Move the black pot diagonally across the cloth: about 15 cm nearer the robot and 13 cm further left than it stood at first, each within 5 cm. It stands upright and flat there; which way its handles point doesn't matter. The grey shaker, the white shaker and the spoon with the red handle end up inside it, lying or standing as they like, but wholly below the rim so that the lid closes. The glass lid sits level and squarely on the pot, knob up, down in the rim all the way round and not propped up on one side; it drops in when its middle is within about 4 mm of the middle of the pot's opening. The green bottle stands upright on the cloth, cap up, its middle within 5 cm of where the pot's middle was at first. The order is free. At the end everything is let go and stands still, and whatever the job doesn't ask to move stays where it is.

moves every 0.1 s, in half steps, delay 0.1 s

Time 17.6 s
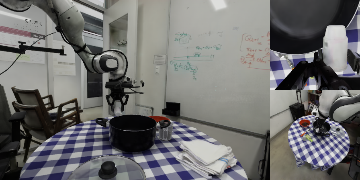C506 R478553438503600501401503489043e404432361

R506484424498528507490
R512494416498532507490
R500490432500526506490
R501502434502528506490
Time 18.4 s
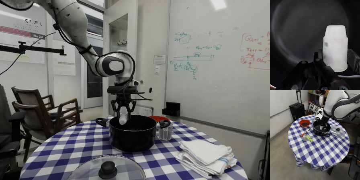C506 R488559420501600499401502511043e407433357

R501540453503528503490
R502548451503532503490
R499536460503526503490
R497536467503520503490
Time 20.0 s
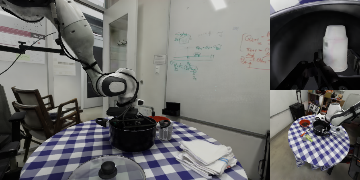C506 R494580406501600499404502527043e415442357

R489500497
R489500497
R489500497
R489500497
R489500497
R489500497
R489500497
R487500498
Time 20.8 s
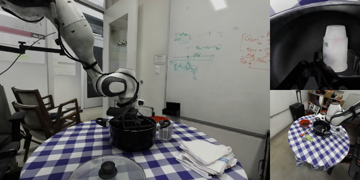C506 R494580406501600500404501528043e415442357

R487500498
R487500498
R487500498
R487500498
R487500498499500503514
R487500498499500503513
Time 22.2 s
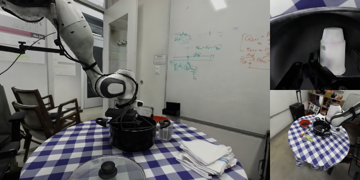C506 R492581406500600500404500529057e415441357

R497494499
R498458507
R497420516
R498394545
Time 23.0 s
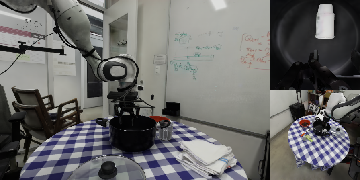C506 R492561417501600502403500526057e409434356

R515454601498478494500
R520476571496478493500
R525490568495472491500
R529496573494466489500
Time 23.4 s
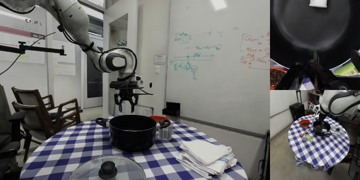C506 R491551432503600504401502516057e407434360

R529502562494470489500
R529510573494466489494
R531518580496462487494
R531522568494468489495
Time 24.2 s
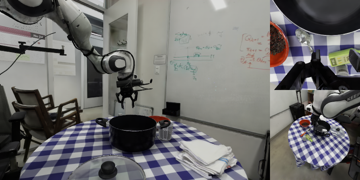C506 R492551452511599506402511482051e409443367

R546566573499464485500
R546560563499468485500
R546568563501468485495
R547570558501468485495
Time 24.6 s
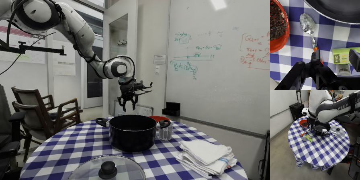C506 R494557460513599508407515466051e411451371

R546568554501470485500
R544568544502474487500
R542562537503480489500
R539554529503486491500
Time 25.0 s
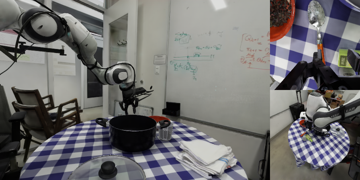C506 R496565466516598511414519452046e413459374

R537546523501490491500
R534540520501492491500
R532536519501494491500
R529534518501494491500
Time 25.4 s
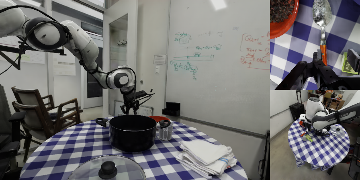C506 R498570468517598512417521448046e415465375

R529534518502494493500
R528534516502494493500
R526528514502496493500
R525524513500498494500
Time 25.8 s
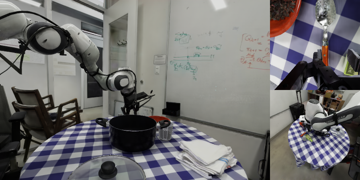C506 R499573469517598513419522445046e415468376

R524520509500500494500
R522516509500500494500
R522516508
R519516506
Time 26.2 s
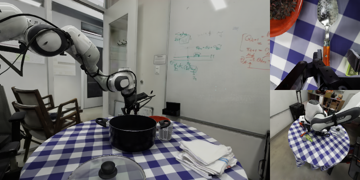C506 R500574470518598513420522445046e415470376

R519514506
R515508508
R513498506
R508492506
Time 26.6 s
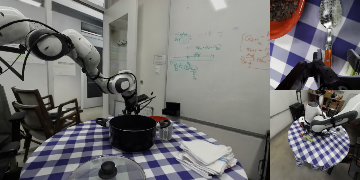C506 R501576470519597513421523444046e416473376

R503492503
R498494501
R497498497
R494500496
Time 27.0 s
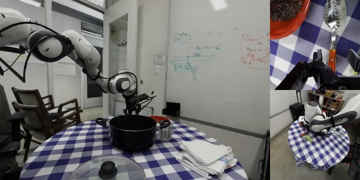C506 R503575471520597514420525445046e416474377

R496500495
R496500495
R496500495
R496500495
R496500495
R496500495
R496500495
R500522500
R504544505498498501500
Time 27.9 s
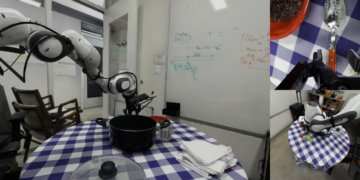C506 R502576471520597514420524445046e416475377

R507550508
R513548513
R516532516
R518518515
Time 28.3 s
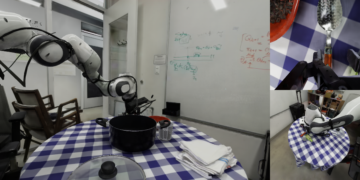C506 R501582470519597512420522445046e416478377

R517506513
R516500511
R514502510
R512502511
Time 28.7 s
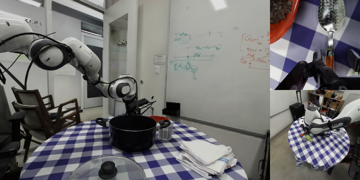C506 R502583471519597512419523445046e416481378

R510502509501496497460
R510502509501496497460
R510502509501496497460
R508502506502496499467
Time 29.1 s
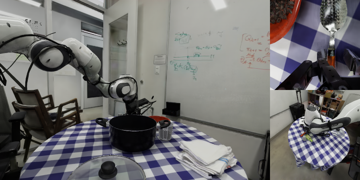C506 R503583472519597513420523445029e416482378

R506502504502498499477
R503500501502498499486
R500500500501500502487
R498500501501500502487
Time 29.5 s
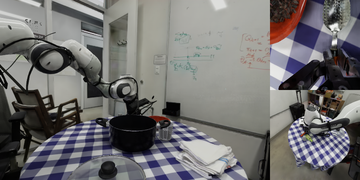C506 R504584472520597513421524444014e416484378

hold
hold
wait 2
R488458496
R480416490
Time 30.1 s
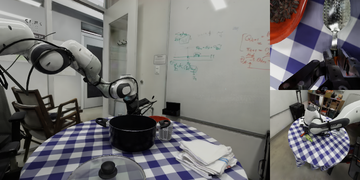C506 R504583472520597513421524444014e416484378

R470376487
R460348482
R452338472
R446340459
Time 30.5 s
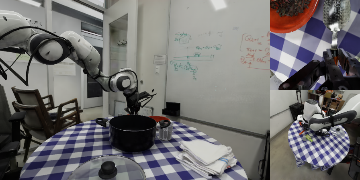C506 R503569475521597515422526444014e415474377

R451374430495502504490
R456406405495504504490
R461434389495504504490
R465454377497504503490
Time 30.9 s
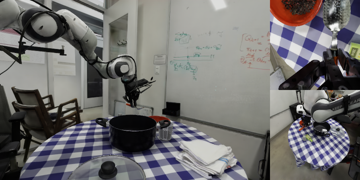C506 R501551470521597515422525443014e413456372

R467462376
R468466380
R466466379
R466468379
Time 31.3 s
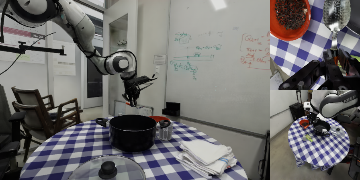C506 R501547456520597513420523444014e412444365

R467468382
R468474380499504503490
R468480380498510507490
R469486384496514508490
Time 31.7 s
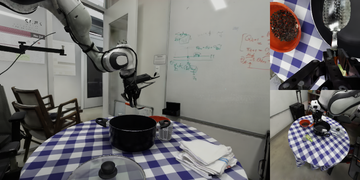C506 R501544441518598512419522445014e410436357

R475502388497518509490
R478518391495518510490
R480528397493520511490
R485548417491520511490
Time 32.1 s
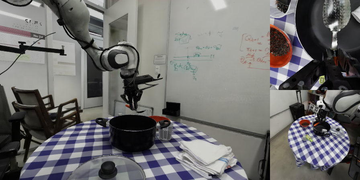C506 R501546427514599509414517452014e410432352

R489564436492522513490
R494574458491524511490
R501586477493522511490
R510592492494520508490
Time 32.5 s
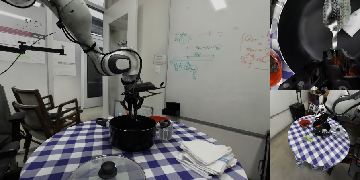C506 R501555419508600505410510458014e413435351

R517590501496516506490
R521584506496514501490
R519572506496510499490
R519558506497508497490
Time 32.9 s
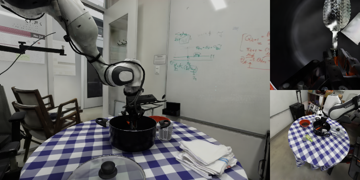C506 R502569418504600503407505463014e418443354

R519544506499508496490
R518532504498506494490
R518524502500506494490
R517520501500506494490
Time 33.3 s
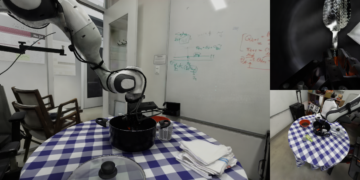C506 R503577419502600502407503463014e421449356

R515514499500506494490
R512514498498506494490
R511514496497506492490
R509516497497506492490
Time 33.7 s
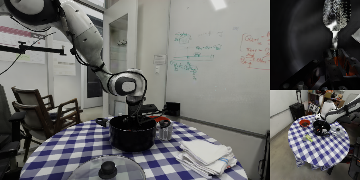C506 R503580420502600503407503463014e422452357

R509514497499506492490
R509508497499506492490
R509502497500506494490
R509498495498506494490
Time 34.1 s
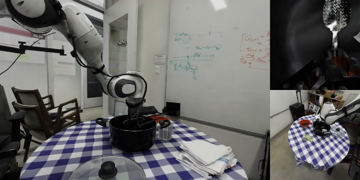C506 R503582420502600503407503464014e422453357

R509496495498506494490
R509496495498504494490
R507496496498504494490
R503498497
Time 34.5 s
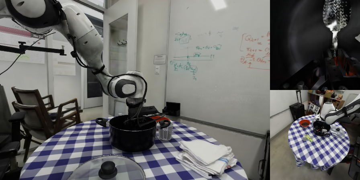C506 R504582420503600503406504465014e422453358

R501498496
R498498494
R496498495
R496498495
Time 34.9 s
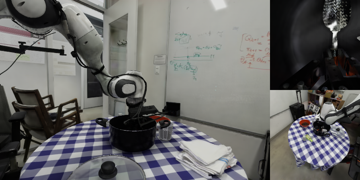C506 R505582420505600502406506466014e422453358

R494498496
R494498496
R494498496
R495498497
R497496497
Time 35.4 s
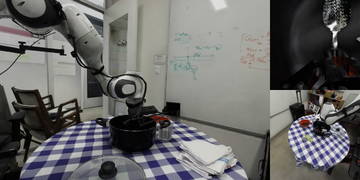C506 R505582420505600502406506466014e422453358

R497494499
R499494498
R499496498
hold
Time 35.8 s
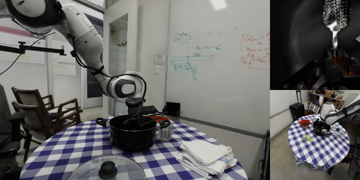C506 R505582420505600502406506466014e422453358

hold
hold
hold
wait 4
R499500503500500500514
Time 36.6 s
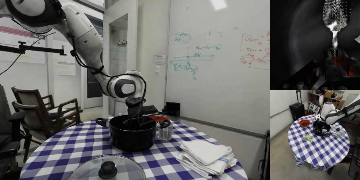C506 R505582419505600502406506466014e422453358

R499500503500500500513
R499500503500500500513
R499500503500500500505
hold
